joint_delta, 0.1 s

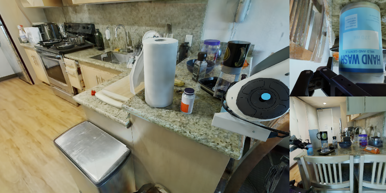R joints 13 -10 22 -147 -59 107 136, 419 40 87, 34 -80 -49, 92 38 1, 87. Camera 263 586 383, 69 -50 -53, -60 -80 -2

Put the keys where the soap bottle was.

R509487509507525487483501
